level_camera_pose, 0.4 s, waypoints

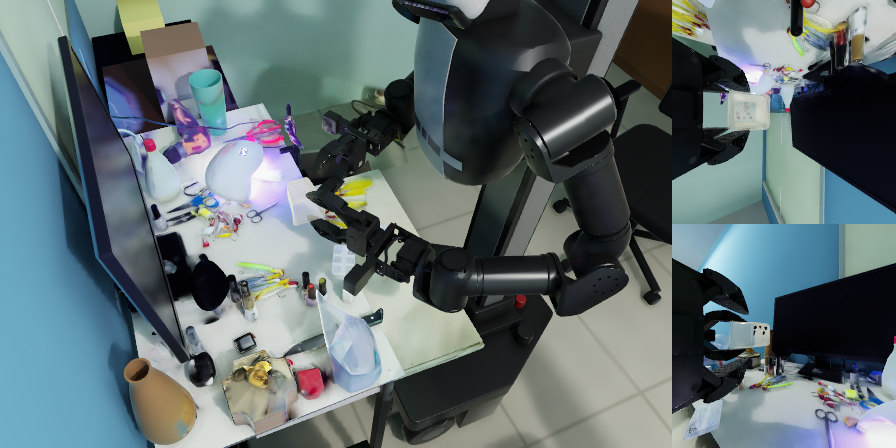R -51 861 830, -62 0 -78, -1 100 0, 81. L -59 860 764, -83 0 55, 0 -100 0, 66. Camera 1047, 0 77 64, 100 0 0
R487715457438500422499600500081 L485715441417500555500400500066

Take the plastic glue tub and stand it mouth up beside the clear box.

R489716461443507418492599514073 L485718444426507566509403521026
